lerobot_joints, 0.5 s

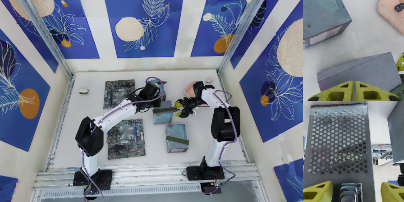R joints 2 109 80 -64 -47 88, 336 -173 122, -6 74 -67, -100 -6 3, 46. L joints -44 110 94 -32 0 -34, 375 -60 182, 47 -46 -75, -26 -89 38, 0. Camera -131 5 1002, 53 -3 -85, -4 -100 1
{"right_j1.pos": 2.0, "right_j2.pos": 108.5, "right_j3.pos": 79.7, "right_j4.pos": -63.9, "right_j5.pos": -47.0, "right_j6.pos": 88.3, "right_grip.pos": 50, "left_j1.pos": -43.9, "left_j2.pos": 109.6, "left_j3.pos": 93.5, "left_j4.pos": -32.0, "left_j5.pos": 0.5, "left_j6.pos": -34.2, "left_grip.pos": 0}

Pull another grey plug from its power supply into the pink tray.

{"right_j1.pos": 2.9, "right_j2.pos": 108.4, "right_j3.pos": 79.5, "right_j4.pos": -60.7, "right_j5.pos": -47.0, "right_j6.pos": 90.9, "right_grip.pos": 50, "left_j1.pos": -43.9, "left_j2.pos": 112.6, "left_j3.pos": 94.0, "left_j4.pos": -32.5, "left_j5.pos": 0.4, "left_j6.pos": -33.6, "left_grip.pos": 0}
